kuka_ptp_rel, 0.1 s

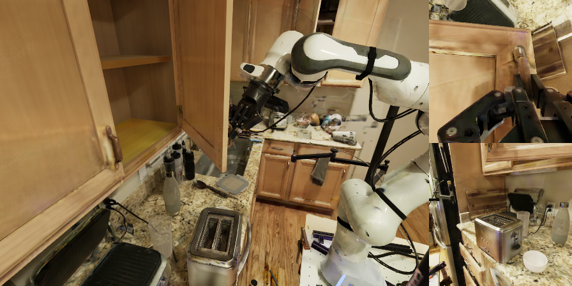R joints 7 -39 -3 -122 30 109 -57, 424 140 607, 35 54 -77, -84 55 0, 15. Camera 225 684 848, 38 -82 -43, -91 -42 0

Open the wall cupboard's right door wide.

PTP_REL {A1 -0.15, A2 -0.73, A3 -2.82, A4 0.29, A5 -0.62, A6 -2.72, A7 -2.67}
GRIP(0.0)
